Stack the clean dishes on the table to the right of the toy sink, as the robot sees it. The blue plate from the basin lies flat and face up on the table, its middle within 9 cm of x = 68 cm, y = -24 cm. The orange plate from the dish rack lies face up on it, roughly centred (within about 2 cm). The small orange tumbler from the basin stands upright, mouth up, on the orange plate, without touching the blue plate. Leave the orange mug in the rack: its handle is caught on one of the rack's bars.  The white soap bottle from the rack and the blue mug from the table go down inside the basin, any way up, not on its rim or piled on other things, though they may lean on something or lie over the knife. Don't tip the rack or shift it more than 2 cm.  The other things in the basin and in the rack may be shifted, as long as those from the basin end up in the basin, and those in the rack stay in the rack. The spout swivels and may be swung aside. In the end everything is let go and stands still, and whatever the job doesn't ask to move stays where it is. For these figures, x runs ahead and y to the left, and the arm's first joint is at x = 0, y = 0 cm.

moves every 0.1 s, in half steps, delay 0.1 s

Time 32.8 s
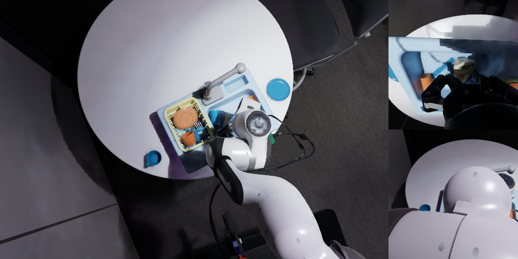C580 R535773301492598516411500454060e554637201

R503492501
R503492501
R503494501
R502494499
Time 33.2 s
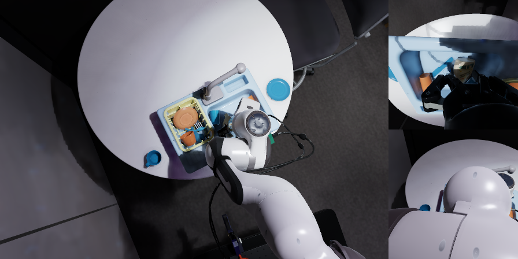C580 R534772301492598516411500454060e554637201

R502494499
R501496497
R501496497
R501496496
R501496496
R501496496
R501498497
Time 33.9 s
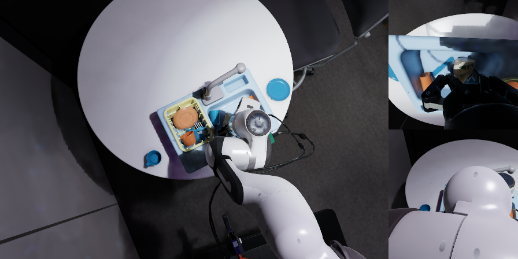C580 R534772302491598516411499454060e554637201

hold
hold
hold
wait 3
R501500497499500498514
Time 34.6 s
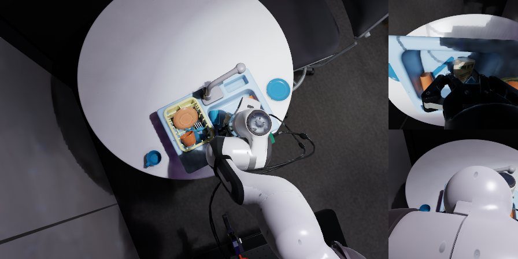C580 R535772302491598515411499454060e554637201

R501500497499500498509
R499458498499502498509
R497414499
R484398497498518501500
